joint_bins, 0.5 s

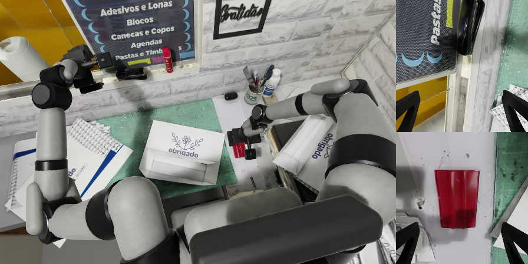R joints -67 34 -111 -77 -45 -20 -26, 334 -197 73, 0 1 -100, 11 99 1, 89. L joints -17 49 7 -114 -23 12 -75, 585 297 401, 58 -26 -78, -81 -7 -58, 89. Camera 23 81 953, 42 -10 -90, -24 -97 0

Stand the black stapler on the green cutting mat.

128 128 128 128 128 128 128 253 91 114 55 144 95 159 137 252
